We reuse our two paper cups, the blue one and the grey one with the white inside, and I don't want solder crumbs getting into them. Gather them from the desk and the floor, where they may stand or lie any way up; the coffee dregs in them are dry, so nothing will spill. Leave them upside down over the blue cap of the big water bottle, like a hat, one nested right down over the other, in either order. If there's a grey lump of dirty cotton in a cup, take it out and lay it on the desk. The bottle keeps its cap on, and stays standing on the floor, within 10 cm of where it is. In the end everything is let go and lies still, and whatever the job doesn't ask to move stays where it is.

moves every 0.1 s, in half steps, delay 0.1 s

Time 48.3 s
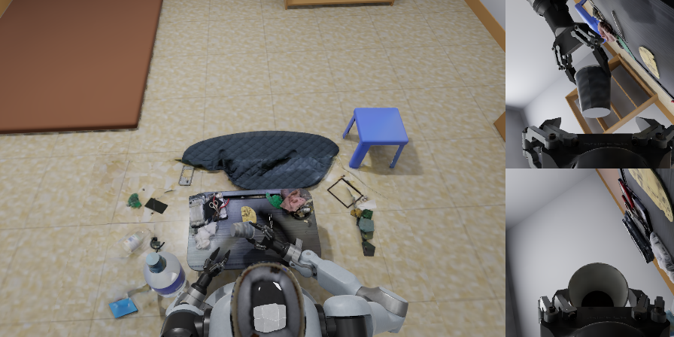C557 R488819377412483544465586462076e611787287 L469816356552492585451579537101e426783210

L506500506
hold
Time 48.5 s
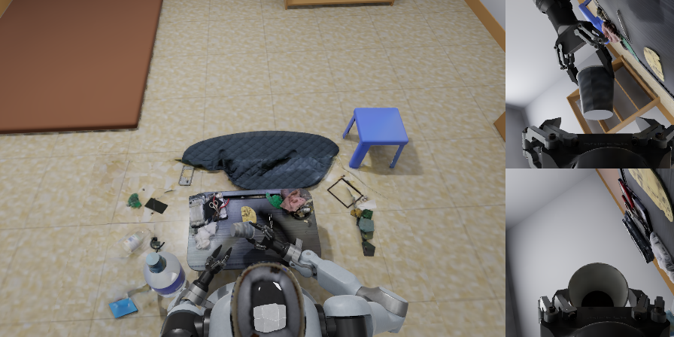C557 R488819377412483544465586462076e611787287 L471815358553491585452579538101e425785211

hold
hold
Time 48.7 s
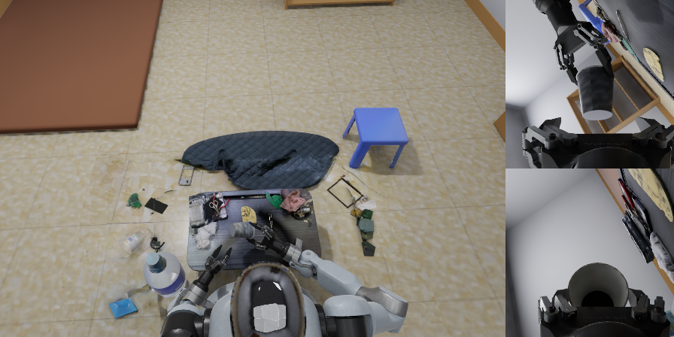C557 R488819377412483544465586462076e611787287 L471815358553491585452579538101e426785211

hold
L515502515
L526504530500500498500
L541498551500500494500
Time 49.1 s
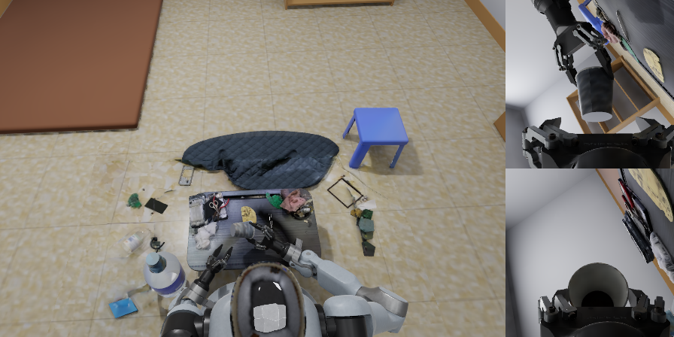C557 R488819377412483544465586462076e611787287 L472816360553491585453580538101e426786213

L546496563498500494500
L544492563e496536556
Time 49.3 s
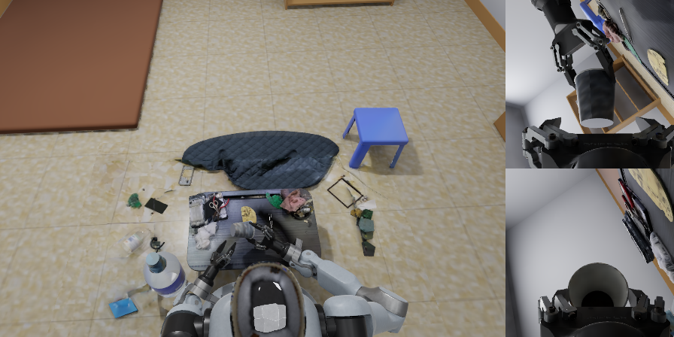C557 R488819377412483544465586462076e611787287 L476816365552491585454581537101e428790217

L537492556e487528553
L526496538
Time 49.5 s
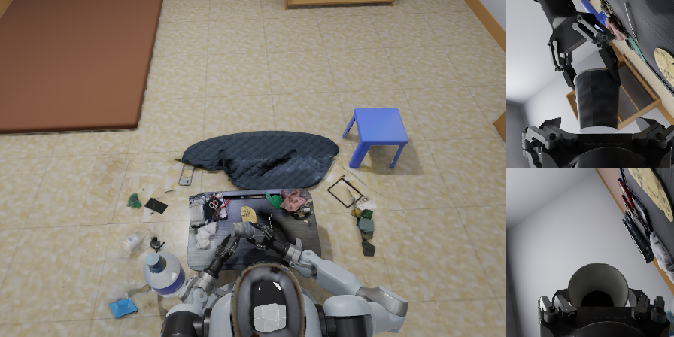C557 R488819377412483544465586462076e611787287 L480815371552490585455581537101e428793222

L518496525
L509500511500500500460
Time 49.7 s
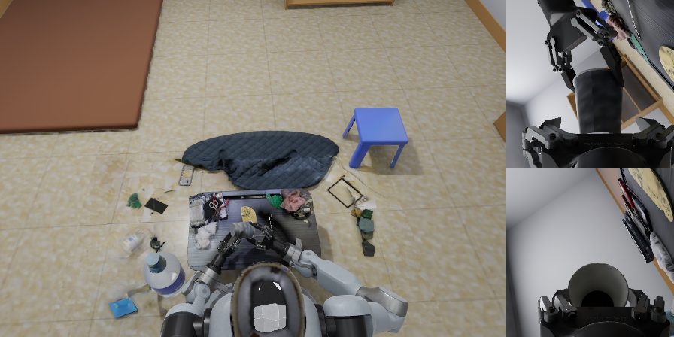C557 R488819377412483544465586462076e611787287 L482814375552490585455581537101e428795225

L504500504500500500460e492500507
L500502500500500500460e490498503
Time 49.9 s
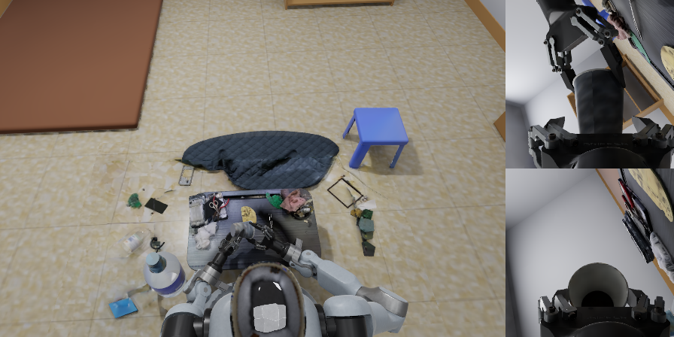C557 R488819377412483544465586462076e611787287 L483814376552490585455581538082e428796226

L500502500500500500475
L502500498500502500486
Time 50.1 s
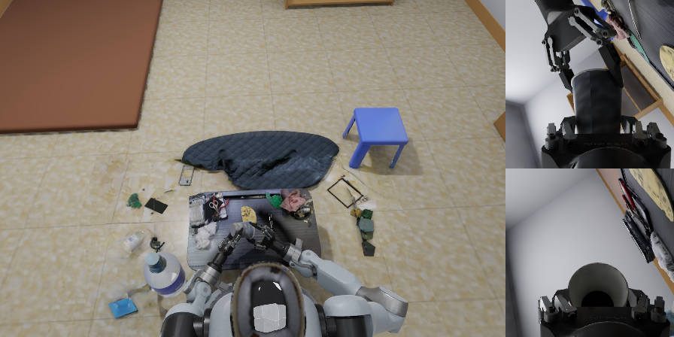C557 R488818377412483544464586463076e611787287 L483814376552490585455581537061e427796226

L502500498500502500487
L502500498500500500487
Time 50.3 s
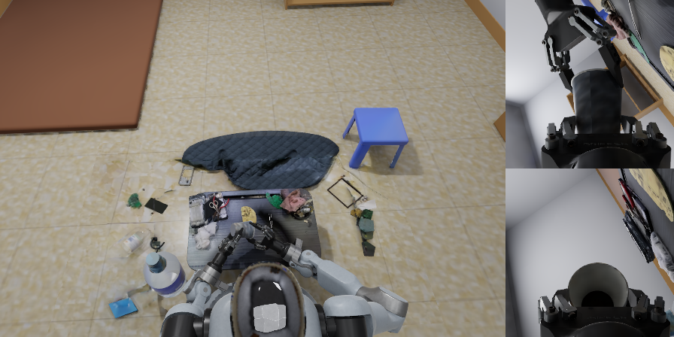C557 R488818377412483544465586463076e611787287 L483814376552490585455581537061e427796226

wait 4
R500502500500500500514
R500502500500500500514
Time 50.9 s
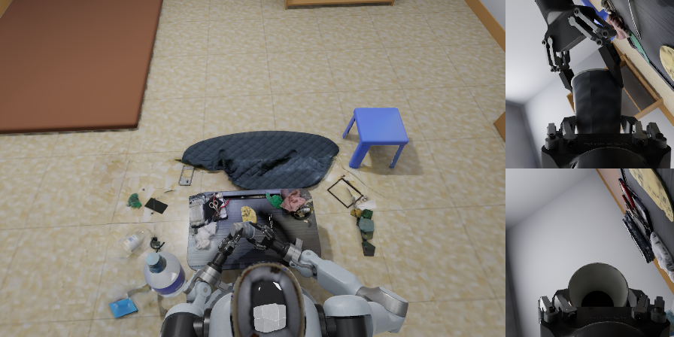C557 R488818377412483544465586463076e611787287 L483814376552490585455581537061e427796226

R500502500500500500512
L496500504
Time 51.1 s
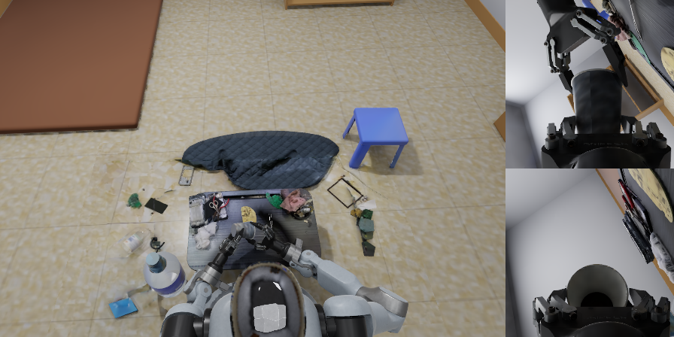C557 R488819377412483544465586463086e611787287 L484814375553490584455581538061e427796226

L496500504
L496500504
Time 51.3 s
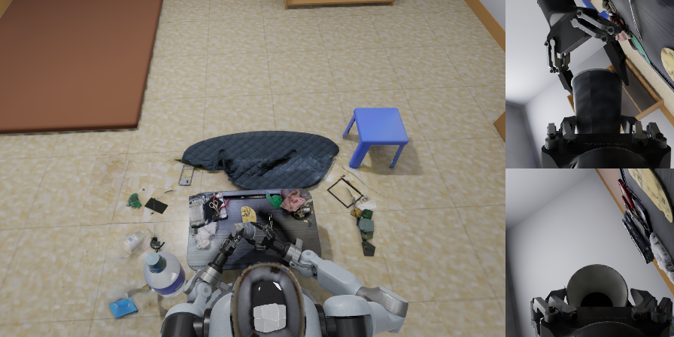C557 R488819377412483544465586463088e611787287 L483814375553490584455581538061e427796226

L496500502
R519502491500500500505 L482482497
R537506480500500500505 L466464492
R558514472500500500508 L429452477497500518490
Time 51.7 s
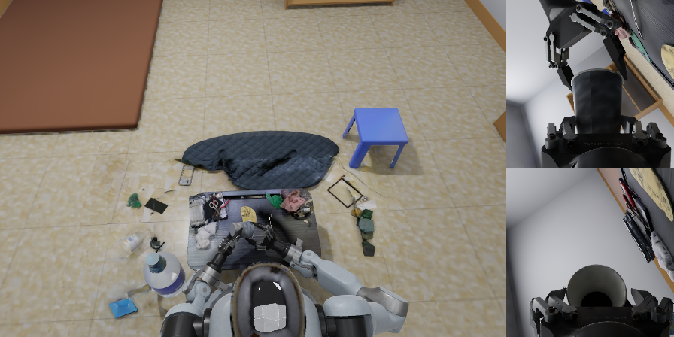C557 R490819376412483544464586463090e612786286 L481812375552490585455581537061e425794225

R566516468498500500505 L402452468492498534490
R560516472498502498508e538462494 L384452463491496542490
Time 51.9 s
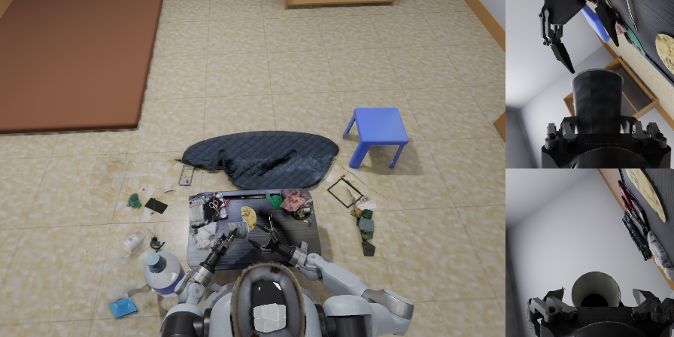C557 R495820373412482544464585463095e615783285 L473809373553496585449579535061e420790221

R550512475500502498506e534464502 L388456459491496542490e409394450
R523506483 L384466459489496543490e415386455
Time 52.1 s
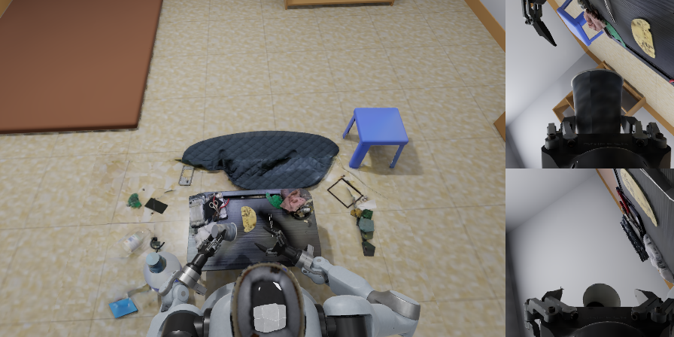C557 R501821370412482545464586463098e618780284 L461805369551507586437572531061e411780216

R508504495 L386470459489498545490
L384476459489498543490
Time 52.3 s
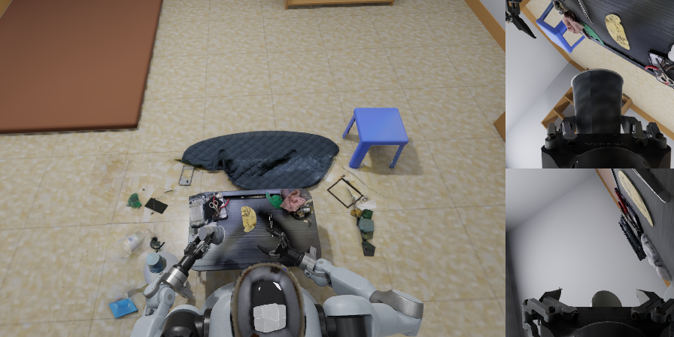C557 R503822369412483545464586463101e620779284 L450802365548518586427562528061e403769212

Re507486520 L380480460489496543490
Re508484527 L378484460489496543490
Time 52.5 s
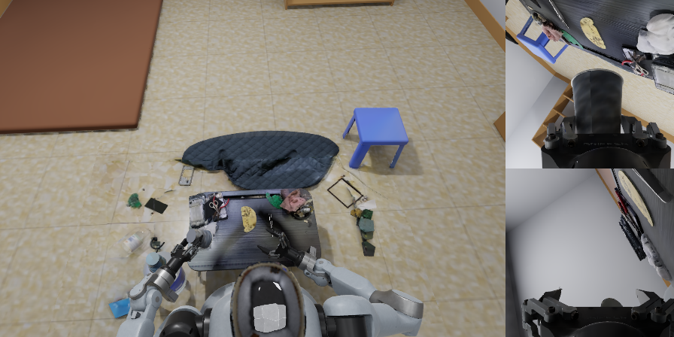C557 R503821369412482545464585463101e620778285 L438800361543528586418552525061e400760208

L378486460489496545490e490416467
L376492460489496545490e494422474
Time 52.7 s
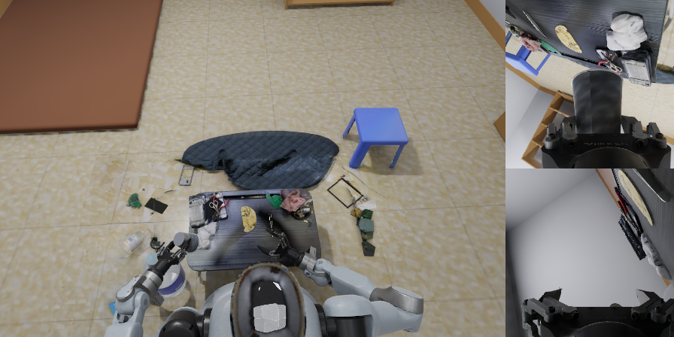C557 R503822369412483544464586463101e621777287 L426799357537538585411539521061e399752204

L378496460487498545490
Re507486522 L382506460487496541490
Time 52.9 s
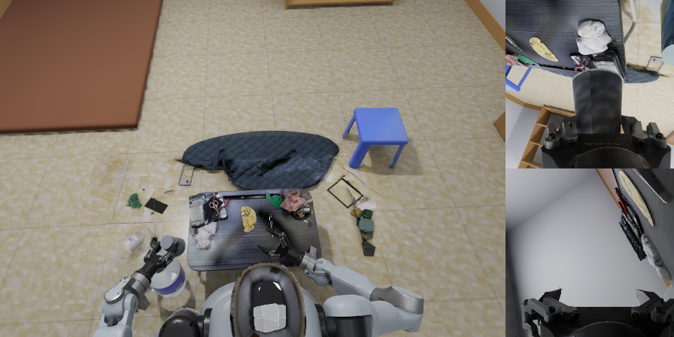C557 R503822369412483545464586463101e621777287 L414798353529547583405525519061e399745201

Re506484526 L382514462489496541490
L422526473492496530490
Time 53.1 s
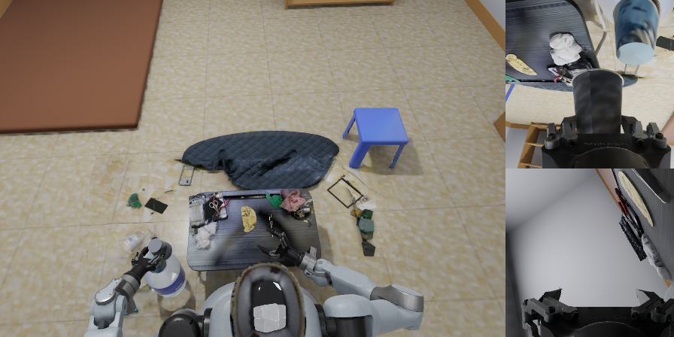C557 R503822369412483545464586463101e621776288 L402799350521554582402511518061e399740200

L455528485495496520490
L484520493497500508490e492484503
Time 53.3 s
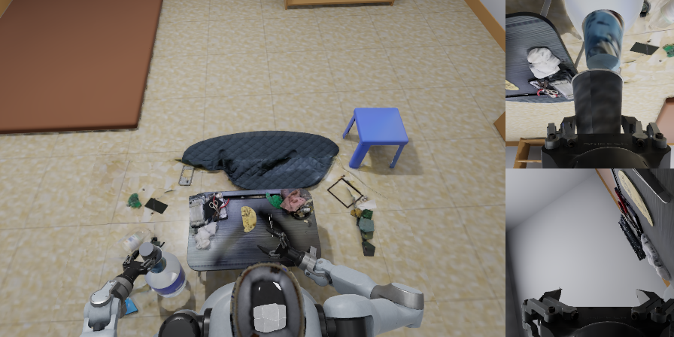C557 R503822369412483544464586463101e621775289 L394801347514557581401502516061e399738199

L496510498e492488503
L500504498
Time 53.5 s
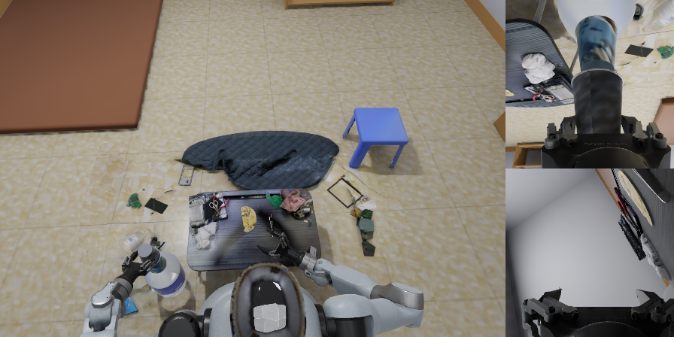C557 R503822369412483544464586463101e621775289 L393803347513558580401500516061e399737199

hold
hold
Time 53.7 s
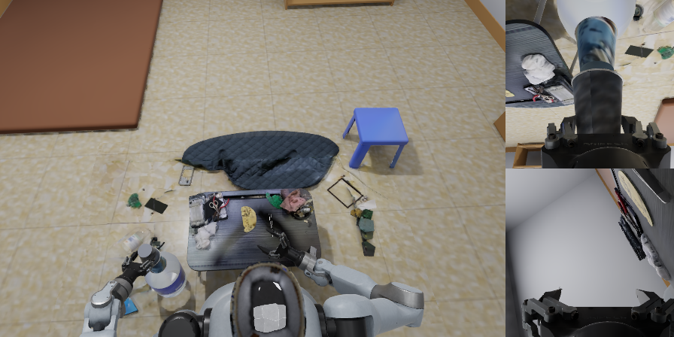C557 R503822369412483545464586463101e621775290 L393803347513558580401500516061e398737199

hold
hold
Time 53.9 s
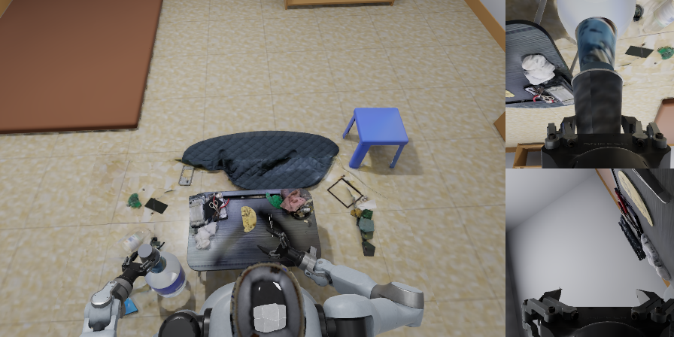C557 R503822369412483545464586463101e621775290 L393803347513558580401500516061e398736199

L500518500
L500536502500504500490
L498554500
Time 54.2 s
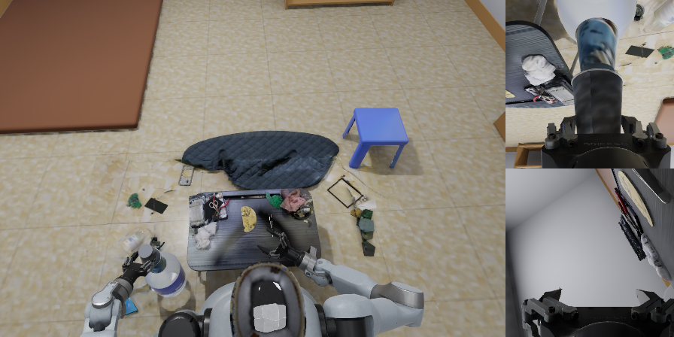C557 R503822369412483545464586463101e621775290 L393805347514558580401500517061e398737200

L498558502
L498562502
